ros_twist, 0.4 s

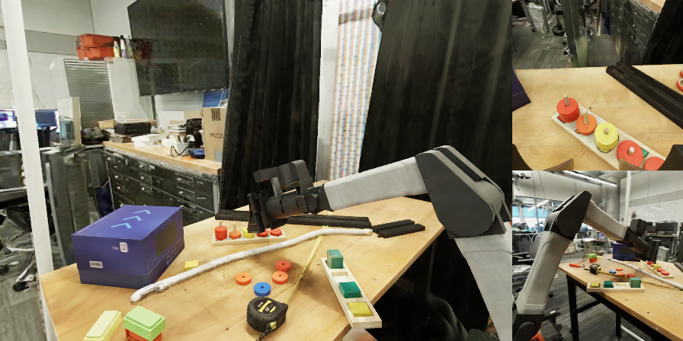R 592 -4 61, 92 0 -40, -2 -100 -3, 51. Camera 67 476 393, 72 -66 -23, -68 -73 -2

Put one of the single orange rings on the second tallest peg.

twist: {linear: {x: -0.126, y: 0.043, z: -0.028}, angular: {x: -0.01, y: 0.08, z: 0.06}}
gripper: {position: 0.050}
